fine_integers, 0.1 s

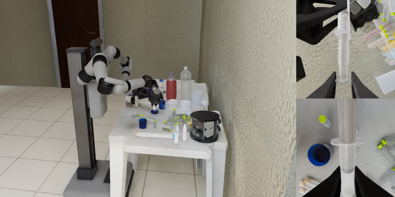R 395 -77 167, -16 38 -91, 94 35 -1, 17. L 360 15 209, 90 -43 -9, 15 49 -86, 20. Camera 515 -1759 832, -9 94 -34, 100 9 0
39513,-7749,16706,-15766,-22715,-3294,1684,35951,1493,20866,-5238,17126,-11117,1961

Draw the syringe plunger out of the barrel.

39512,-7751,16705,-15768,-22713,-3292,1059,35660,2439,21156,-5210,17085,-11097,1320
